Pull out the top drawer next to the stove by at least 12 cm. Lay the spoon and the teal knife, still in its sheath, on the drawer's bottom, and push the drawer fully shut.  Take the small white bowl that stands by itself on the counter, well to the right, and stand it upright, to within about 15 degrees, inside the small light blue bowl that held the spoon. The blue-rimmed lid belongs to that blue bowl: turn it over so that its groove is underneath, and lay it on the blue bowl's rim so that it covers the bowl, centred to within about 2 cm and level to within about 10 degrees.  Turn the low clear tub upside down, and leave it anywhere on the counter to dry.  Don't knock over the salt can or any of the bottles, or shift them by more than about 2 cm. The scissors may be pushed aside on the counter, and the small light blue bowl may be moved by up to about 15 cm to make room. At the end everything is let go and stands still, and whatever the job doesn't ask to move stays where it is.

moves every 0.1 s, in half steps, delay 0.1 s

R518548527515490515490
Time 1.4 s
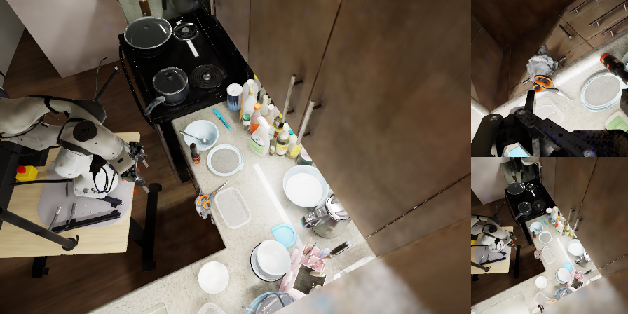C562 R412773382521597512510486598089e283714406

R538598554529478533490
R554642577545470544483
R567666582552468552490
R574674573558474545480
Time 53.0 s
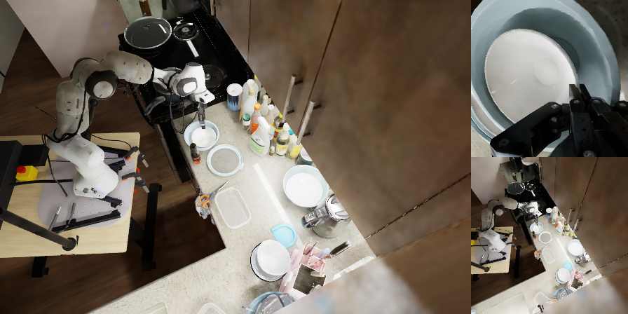C562 R460842477506591458492542590005e368718451

R488508503507504506496
R488506503506504504496
R488506503506504504496
R488506503506504504496
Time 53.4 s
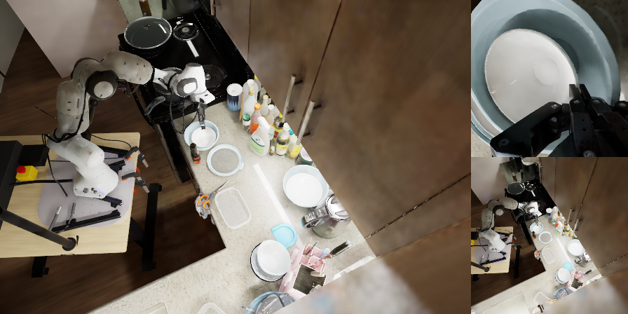C562 R459842477505591459493542591005e368718451

R490504502506502504514
R493502499505500502514
R495500498503500501513
R493500499
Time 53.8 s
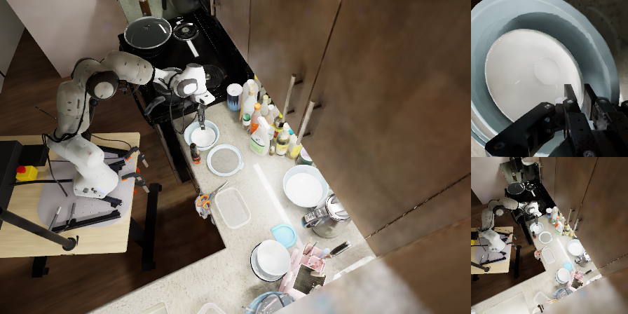C562 R459843477504592460494540591019e369718451

R492502501
R492502501
R492502501
R493502499
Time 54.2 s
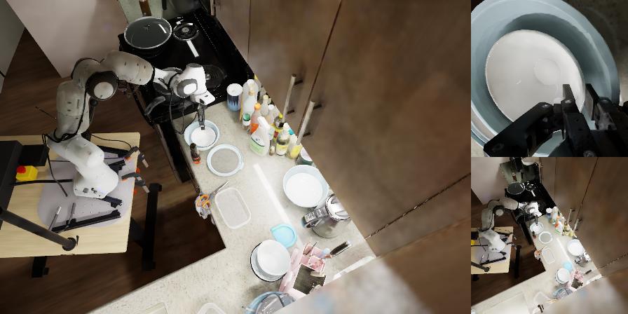C562 R459843477504592461493539592019e369718451

R495502498
hold
hold
hold
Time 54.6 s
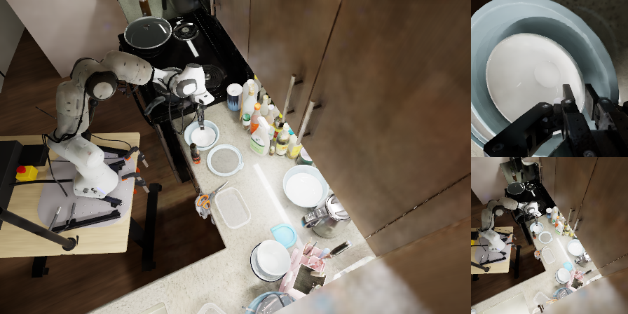C562 R458843477504592461493539592019e368717450

hold
R500468504
R500434511
R500402511
R500376511
R520394459501492502500
R538420406503484501500
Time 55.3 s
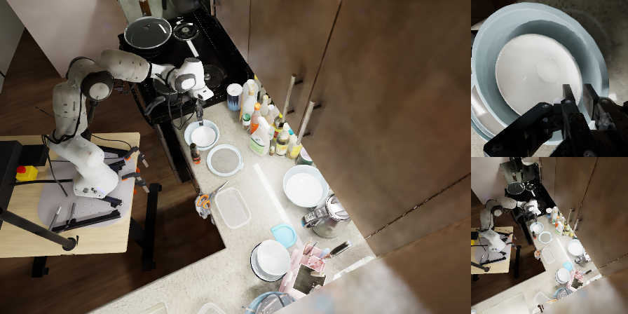C562 R457831479503593464492536593019e366713445

R557456346503478501509
R563482309503476501509
R563494298504472500511
R559496299506472500505
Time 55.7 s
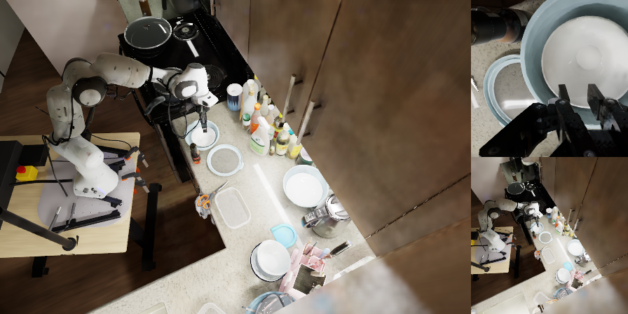C562 R466828456504594467482533593028e366708436

R557494307508470499510
R558492313508470499506
R559492315508468499510
R561494316509470501505
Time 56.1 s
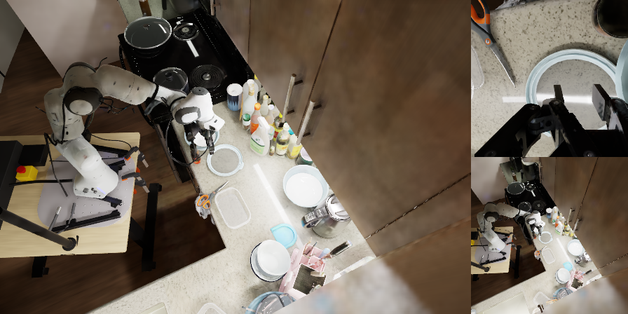C562 R475829426508596473468528591040e368706426

R562500327509474501506
R564506337506478500500
R568520357502484499500
R573536374497490499500e574542486
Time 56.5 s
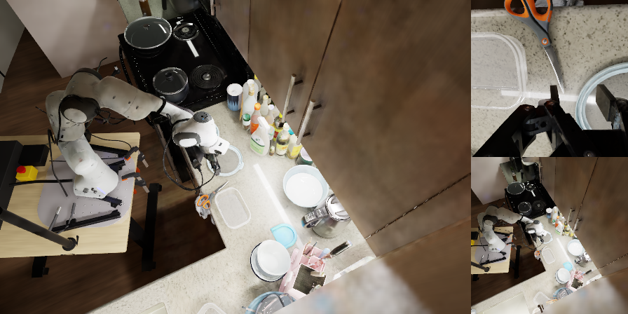C562 R480829400510597480458523588046e372706420

R564532421496494500500e565538494
R554524458496496500500
R542512487
R535502500
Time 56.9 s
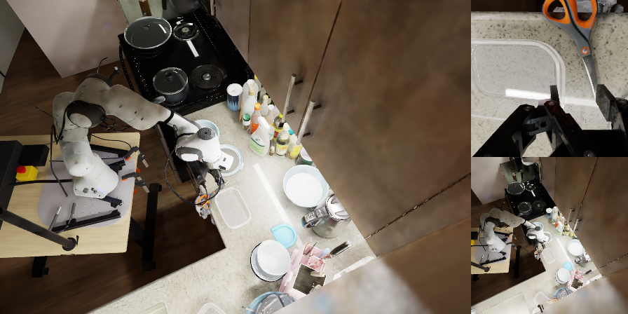C562 R484834390509597479456523587046e378709417

R530496500
R529494497
R523496493
R515500494
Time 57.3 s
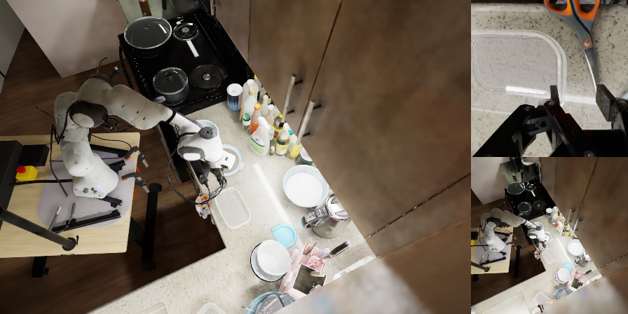C562 R488833391511597479456524587046e379710418

R507502495
hold
hold
R494498502
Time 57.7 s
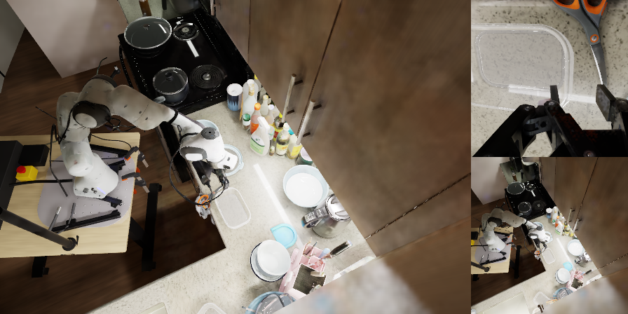C562 R489834390511597478456525586046e380711418

R494496502
R496496502
R496498502
R496498502
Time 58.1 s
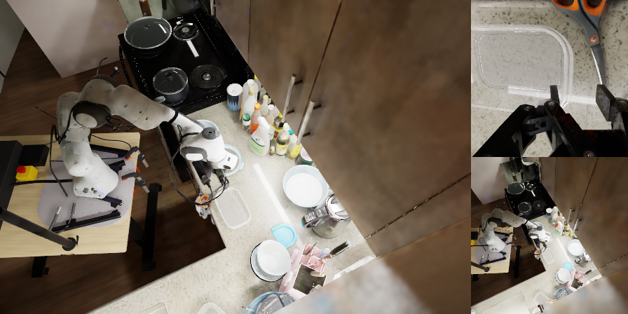C562 R489834390510597478456524586046e380711418

R496498502
R496498502
R496498502
R496498502
R496498502
R496498502
R496498502
R496498502
R496498502
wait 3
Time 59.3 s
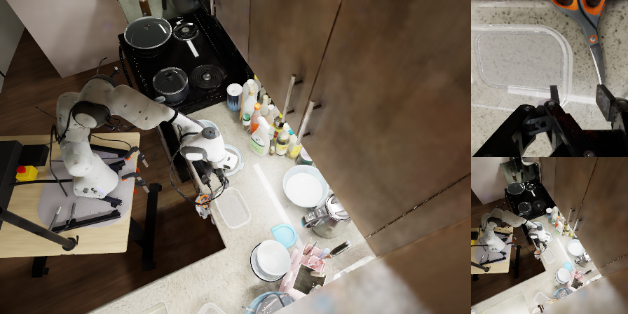C562 R489833390510597478456524586046e380711418

hold
hold
hold
hold
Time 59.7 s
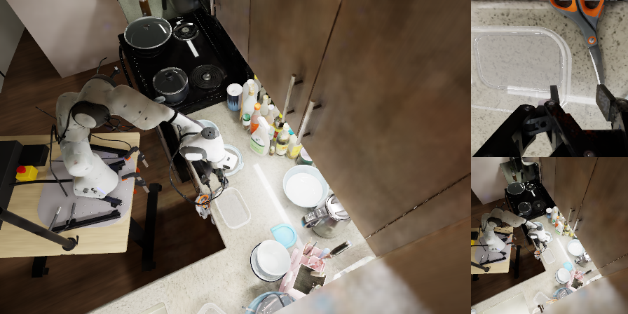C562 R488834390510597478456524587046e380711418

hold
R502520495
R505538491
R507556486499502498500
R514570481
R518568481
R521562483
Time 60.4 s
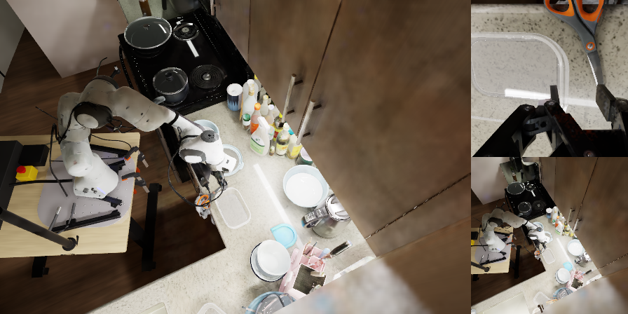C562 R487840389509597479457523587046e382713418

R522548486
R523536488
R524524490
R524516490
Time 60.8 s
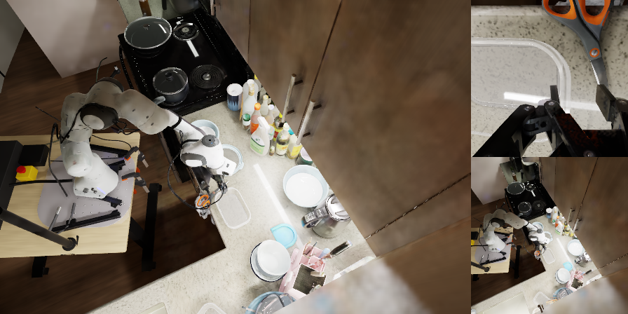C562 R487845388509597479457523587046e385715419

R523512493
R523512493
R521512493498500496460
R516510496499500498460
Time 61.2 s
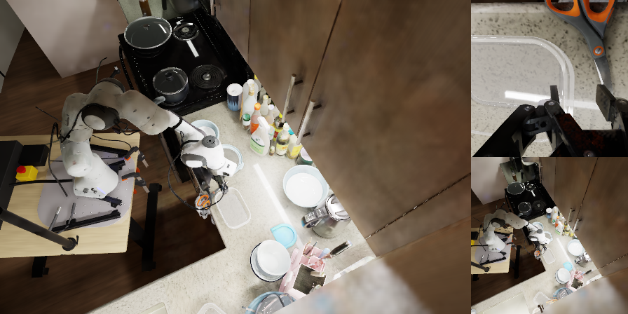C562 R488846387510597479457524587042e386716419

R509508496500500500460
R504502498500500500468
R500498500500500500478
R497496503500500500487
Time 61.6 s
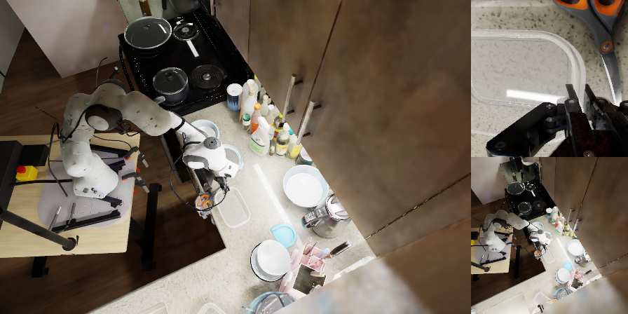C562 R490847387511597478457524587013e388717419

R497496503500500500487
R497496503500500500487
R496498502
R496498502
R496498502
R496498502
R496498502
R496498502
R496498502
R496498502
R496498502
R496498502
R496498500
